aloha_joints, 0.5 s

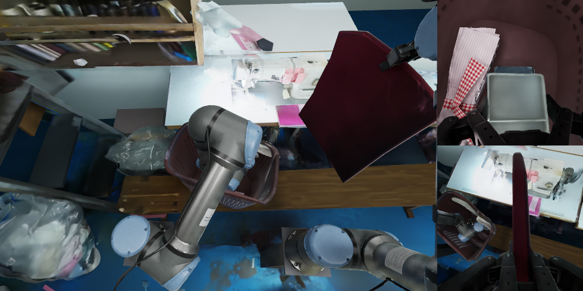R joints -91 -71 -83 -97 102 -21, 389 -378 577, 33 19 -92, 38 -92 -6, 16. L joints -119 -154 -113 -12 113 -122, 390 39 -248, 6 41 -91, 100 -1 6, 81. Camera -83 22 978, 48 3 -87, 5 -100 0
[-2.071, -2.683, -1.977, -0.207, 1.967, -2.123, 0.92, -1.590, -1.231, -1.454, -1.685, 1.774, -0.373, 0.18]

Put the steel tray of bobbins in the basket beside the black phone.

[-2.071, -2.698, -1.969, -0.201, 1.967, -2.123, 0.46, -1.590, -1.231, -1.454, -1.685, 1.774, -0.373, 0.00]
